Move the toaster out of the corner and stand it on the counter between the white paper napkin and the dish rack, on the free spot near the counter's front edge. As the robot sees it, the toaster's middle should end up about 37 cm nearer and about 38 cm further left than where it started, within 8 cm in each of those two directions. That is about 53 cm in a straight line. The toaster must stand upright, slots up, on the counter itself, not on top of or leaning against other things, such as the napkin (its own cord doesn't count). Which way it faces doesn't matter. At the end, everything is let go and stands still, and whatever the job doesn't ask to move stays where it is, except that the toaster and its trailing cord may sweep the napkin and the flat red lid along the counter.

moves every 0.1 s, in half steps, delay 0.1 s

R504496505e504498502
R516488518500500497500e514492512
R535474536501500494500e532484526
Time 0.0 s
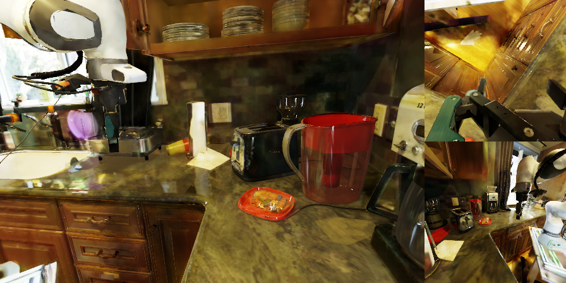C515 R434534389485599509461486591089e374445288

R561458561501500492500e554476545
R591444587502502489500e579468565
R618436609502504486500e602464586
R643436630502506483500e624466604
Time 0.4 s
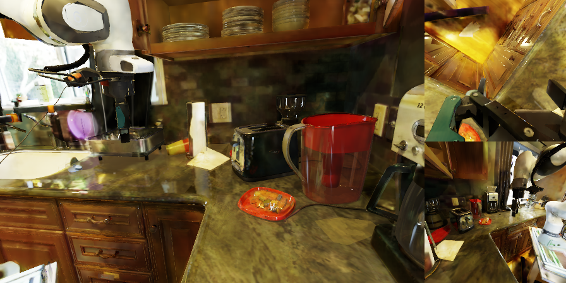C515 R442529396491599511460486591089e379443292

R664440644501508482500e642472621
R685448656503510480500e652484635
R703460662502512479500e659500648
R717472664502514476500e663520655
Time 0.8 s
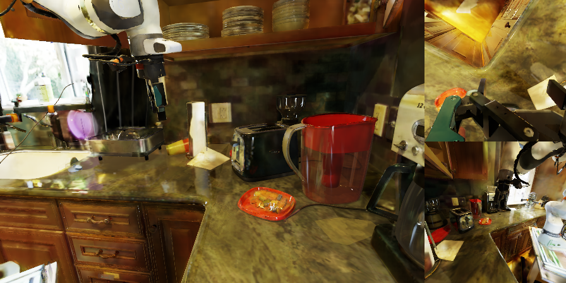C515 R465519414503599514462488592089e394439306

R660486622501510484500e622522618
R664496621501512482500e618538619
R676498620502514476500e614552622
R700500625501516469500e618570629
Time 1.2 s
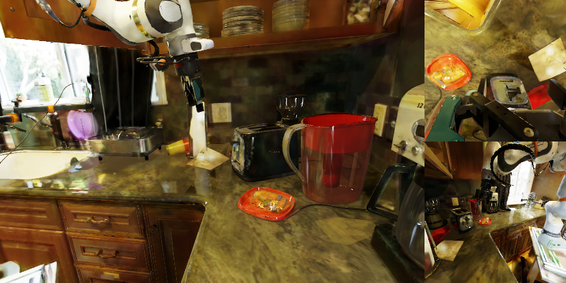C515 R494518433515598515466491594089e415443325

R710512625500516467500e620588635
R706526617500516467500e616602633
R690534609500514467500e604610624
R668534599501512469500e589612611
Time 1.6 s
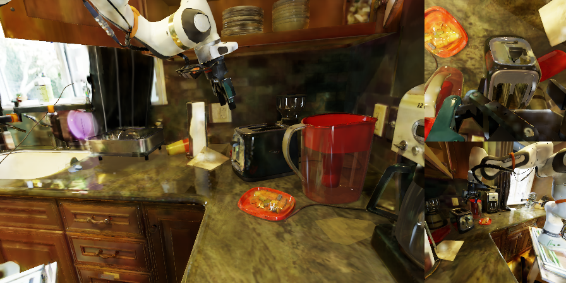C515 R519520446530595513471496596089e427451339

R644528587501510469500e572606596
R620518572501510472500e556596581
R593510557502508476500e541580561
R565500543502506483500e527560545
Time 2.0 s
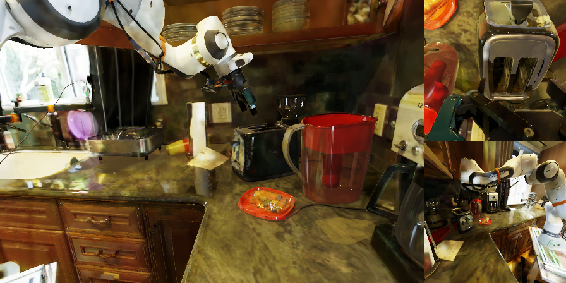C515 R538527456542590512475499597089e438464351

R542490529502504489500e516540531
R527484520501502492500
R518482511500502493500
R513484508500502493500
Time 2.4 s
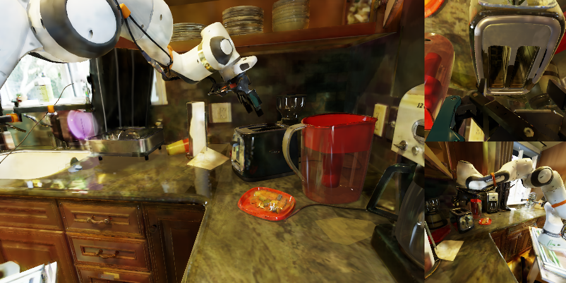C515 R543529459546588512476499597089e440469355

R511488504498502494500
R510490503
R510492503
R506496501
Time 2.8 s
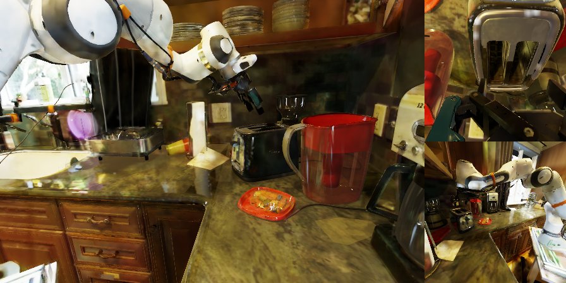C515 R544527460548587512476500597089e440470355

hold
hold
hold
hold
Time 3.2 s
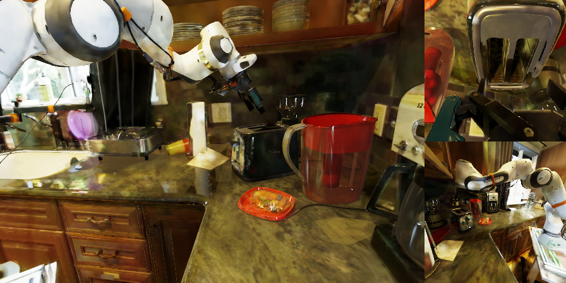C515 R545527460548587511476500597089e441471356

hold
R499514498500500500460
R502530499500500500460
R504546499500502500460
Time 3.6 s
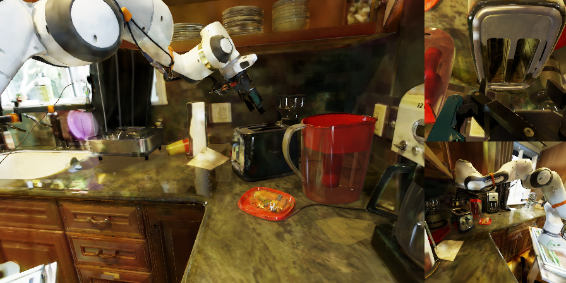C515 R545527460548587511477501597081e441471356

R508556501500502500466
R514558505503500500477
R520556507504500499487
R524550509
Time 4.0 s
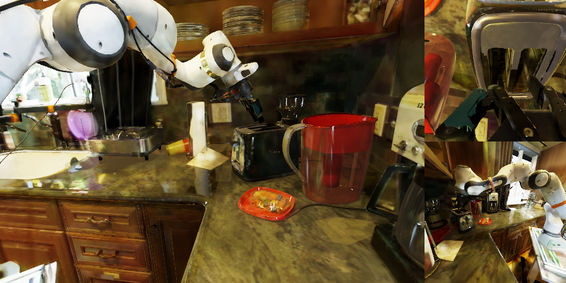C515 R546535460548587509478502598042e442474358

R527544510
R523530510
R523524510
R521520512
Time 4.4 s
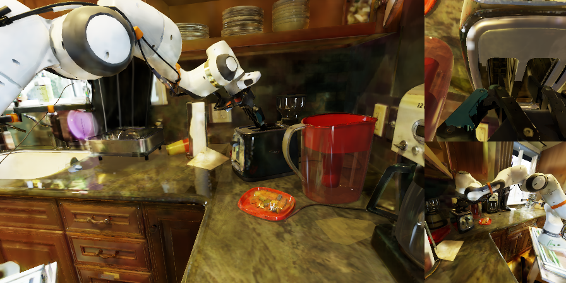C515 R548542460548587508479502598041e444477359

R520518510
R520516510
R520516510
R520516510
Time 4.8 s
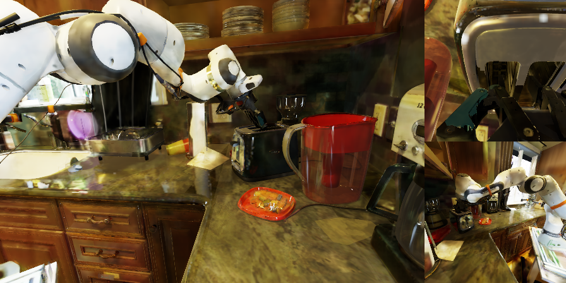C515 R550545461548587508479502598041e445480360

R520516510
R519514508
R516508508504496499500
R512504506504496499500
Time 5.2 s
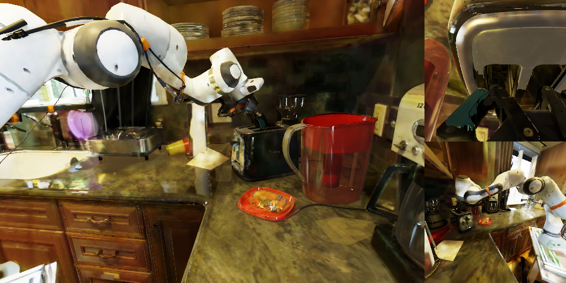C515 R551547461548587508479502598041e446482361

R510500507504496499500
R509498506504496499500
R509498506
R507500502
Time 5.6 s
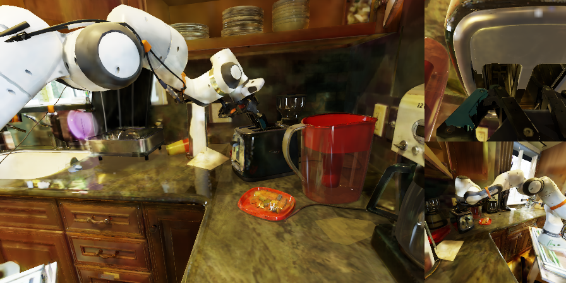C515 R552547462548587509479501598041e446482361

R504502502
hold
R497502502
R494502502
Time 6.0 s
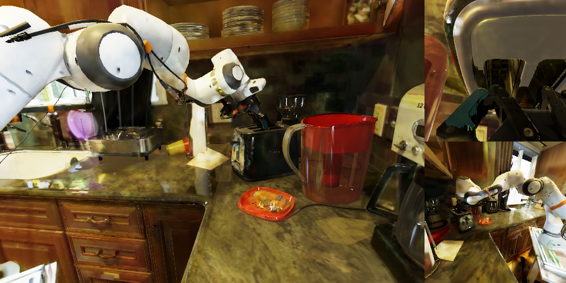C515 R554547462549587510478501598041e447483361

R494500502
hold
hold
hold
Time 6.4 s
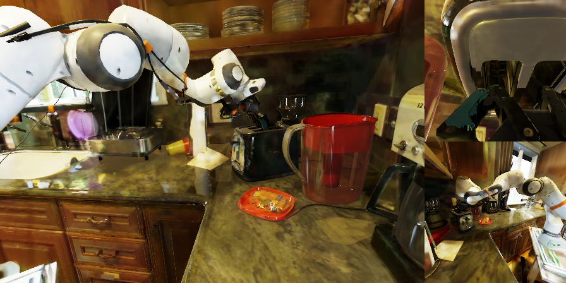C515 R553548462549587511478500597041e447483361

hold
R499500498500500500460
R499500498500500500460
R499500498500500500462
R499500498500500500473
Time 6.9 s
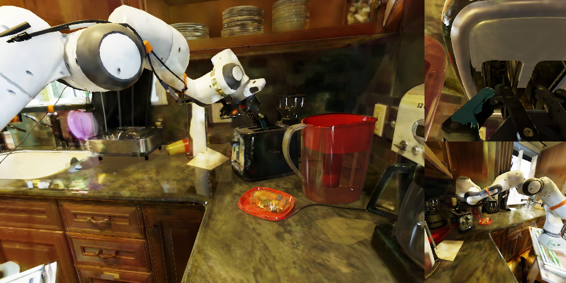C515 R553547462549587511478500597024e447483361

R499500496500500500480
R499500496498500501480
R499500496500502500480
R499500496
R499500496
R499500496
R499500496
R502482496
R508462497
R505442496
R501420494
R496412491
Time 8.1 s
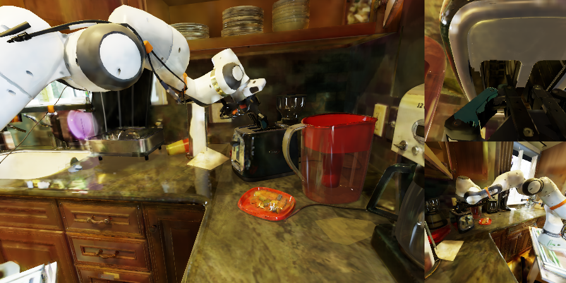C515 R553547462548587511478500598020e447483361

R490402490
R488402494
R486404495504496495490
R486410498504496495490
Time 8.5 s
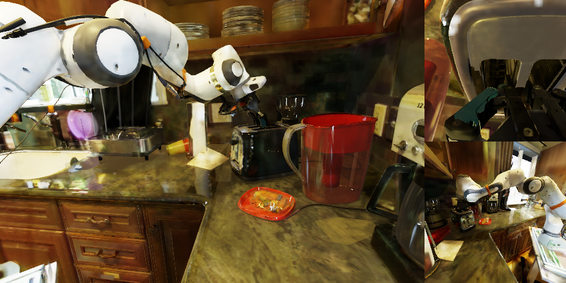C515 R552546460546588509480501598020e446481360

R490416503504496495490
R495420506504496492490
R499422508504496492490
R500422510504496492490
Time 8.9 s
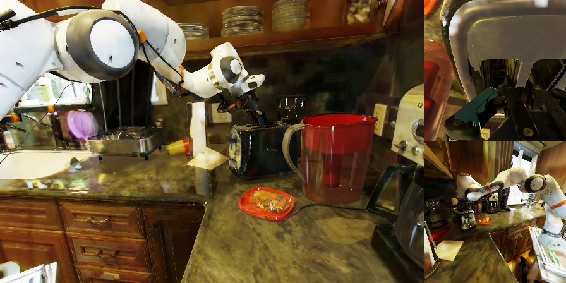C515 R550545458545589508479501598020e445478359

R501420512504496492490
R503426510504496492490
R503444508502498493490
R502472503
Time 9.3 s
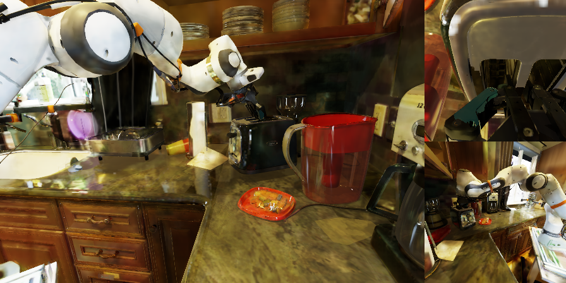C515 R550536459547587511478500598020e444476358

R504498502
R506514501
R507518502
R508514504
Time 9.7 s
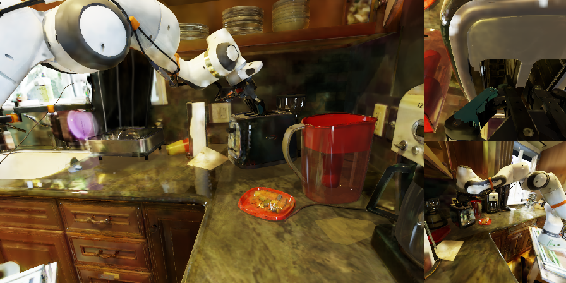C515 R549533459548587511478500597020e443474357

R508508504
R506500505
R508494507
R508490507
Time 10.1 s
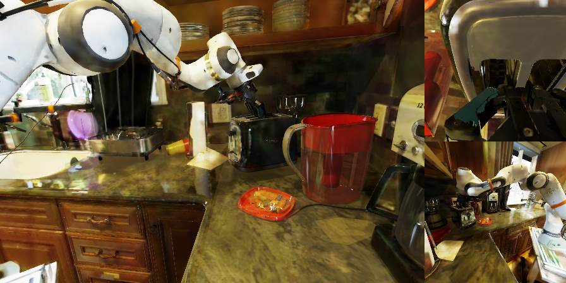C515 R549536459548587510477502597020e444475358

R506492505
R506496505
R505500504
R504504502
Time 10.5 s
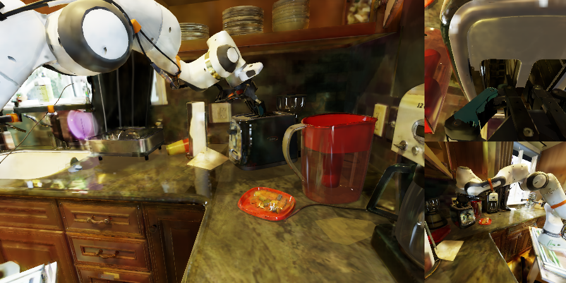C515 R550534460548587510477501597020e444475358

R503504500
hold
hold
hold
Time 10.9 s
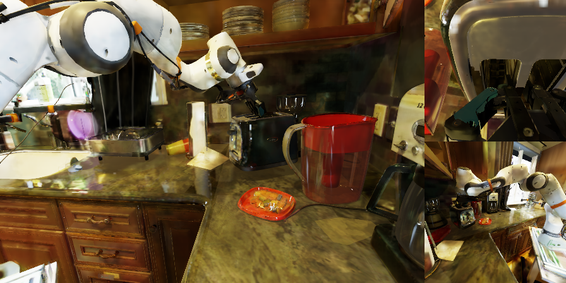C515 R550535460548587511478501597020e444476358

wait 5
R482500496
R467500493
R438502487
R409502479
R410500473498498504490
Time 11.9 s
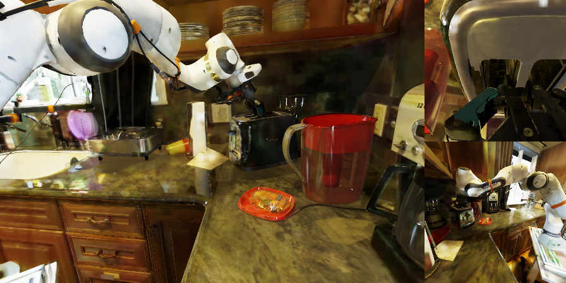C515 R548535461550586511478500598020e443474357

R398498464498494504490
R392498456498490504490
R385498451497488502490
R407500453497492502490
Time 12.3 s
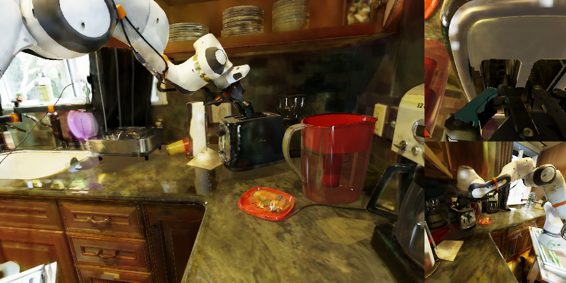C515 R538535461549586513475499597020e437467354

R399500453497488502490
R393500455498484504490
R383500458500480503490
R401500459497484502490
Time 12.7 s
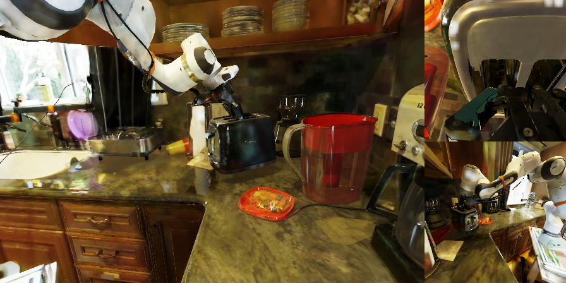C515 R527535459548586516469500595020e432459349

R397498460497478502490
R393498461497474502490
R384496462498468501490
R405496464498476501490
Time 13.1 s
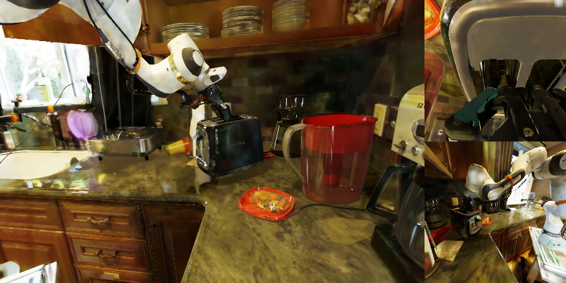C515 R515536457546586521460499591020e427453344

R401496465497472502490
R396494466496468501490
R394494470498466501490
R384494472498464501490
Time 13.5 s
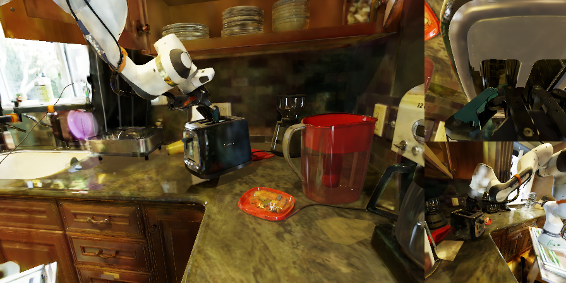C515 R503537457543586526448501585020e423449339

R378494474500462503490
R388494474498464504490
R388492477499464506490
R387492480500462503490
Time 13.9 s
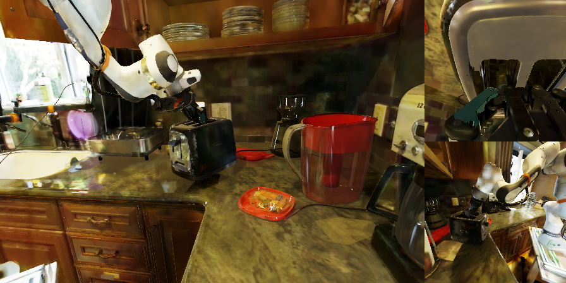C515 R489537457538586533433501574020e418446334

R397490483501464502490
R394492485501464502490
R390492490500464503490
R396490491501466504490
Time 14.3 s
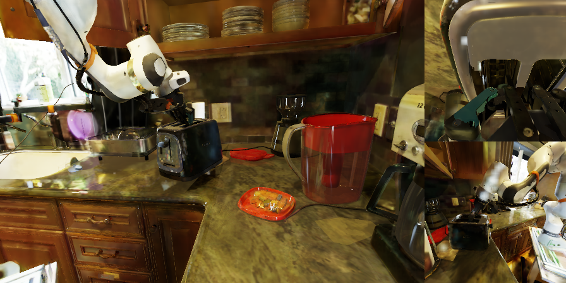C515 R476537459531587539421501561020e414444331

R392490496502466503490
R392488499502466503490
R391490502501466502490
R391490505501468502490
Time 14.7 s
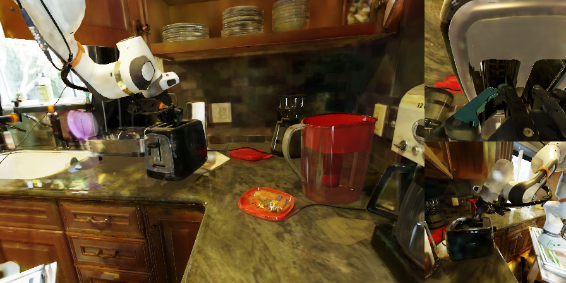C515 R462538461523587543411501546020e411443330

R392490509503468500490
R391490512504470502490
R417490503504478502490
R419490506502482503490
